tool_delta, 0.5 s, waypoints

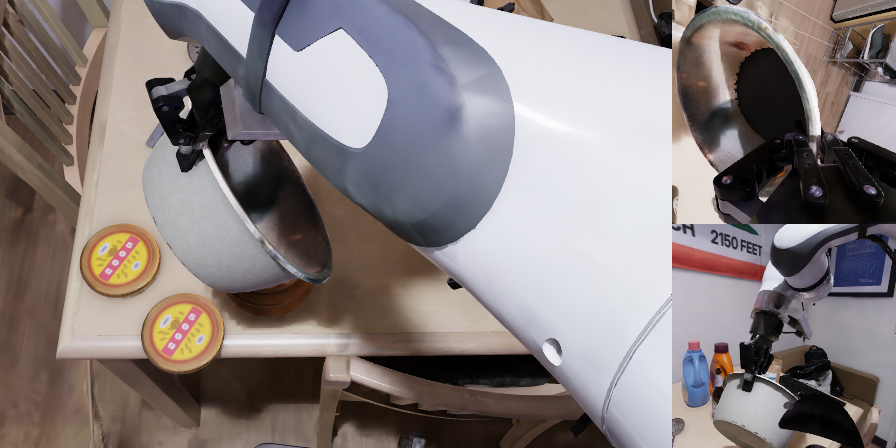R -104 515 309, -44 88 -18, -82 -47 -31, 14. Camera 853, 4 90 43, 100 -4 0

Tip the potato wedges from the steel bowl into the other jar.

R450431517553501510486
